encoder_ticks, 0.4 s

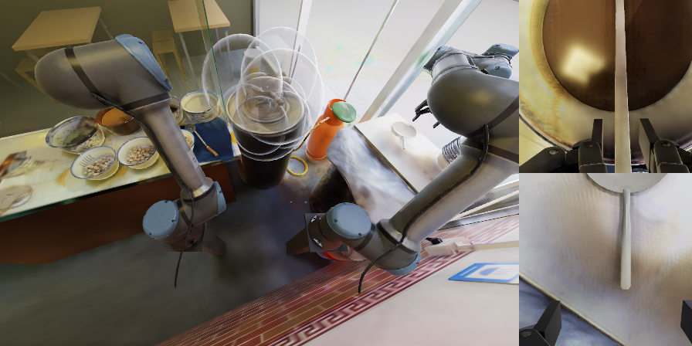R joints -127 -125 -64 -86 90 -8, 486 -836 185, -8 4 -100, -49 -87 0, 87. L joints -59 -121 -79 -70 90 -22, 661 537 132, 0 0 -100, 78 -63 0, 29. Camera -134 -2 747, 50 -2 -86, 0 -100 2
608,624,1323,1070,3067,1956,87,1371,668,1148,1256,3076,1801,29

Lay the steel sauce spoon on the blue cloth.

608,624,1323,1070,3067,1956,88,1370,652,1125,1295,3076,1804,28
